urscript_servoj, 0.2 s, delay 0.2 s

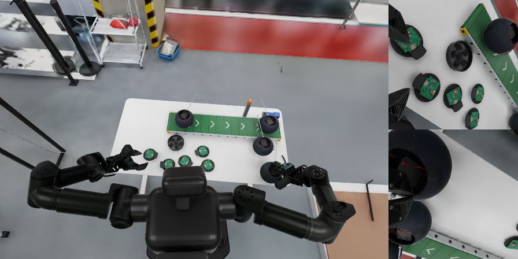R joints -77 -113 108 -97 27 -36 8, 292 -521 131, 53 28 -80, 71 37 60, 4. L joints 14 108 -28 -127 64 -4 -7, 347 244 143, 41 -58 -71, -82 -58 0, 72. Camera -147 -27 1395, 48 -2 -88, -2 -100 1
servoj([-1.3485, -1.9731, 1.8896, -1.6954, 0.4720, -0.6271, 0.1314]) # right
rq_move(243) # right
servoj([0.2484, 1.8929, -0.4919, -2.2214, 1.1228, -0.0706, -0.1287]) # left
rq_move(63) # left

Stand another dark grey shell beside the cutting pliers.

servoj([-1.3500, -1.9716, 1.8846, -1.6924, 0.4679, -0.6271, 0.1272]) # right
rq_move(255) # right
rq_move(64) # left
